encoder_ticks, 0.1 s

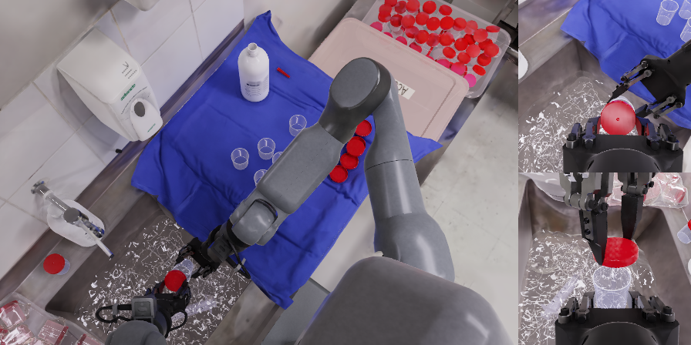R joints 36 43 -100 123 59 -25 7, 402 11 342, 34 54 -77, 93 -9 34, 45. L joints -68 -55 120 -126 -116 14 -12, 383 46 410, 29 -45 -85, -78 -62 7, 52. Camera 148 26 1498, 21 -28 -94, -80 -60 0
2459,2538,915,3447,2715,1765,2131,45,1275,1424,3410,616,724,2205,1911,52

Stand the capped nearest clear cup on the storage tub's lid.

2460,2540,917,3445,2715,1764,2131,44,1275,1424,3410,616,724,2205,1911,11
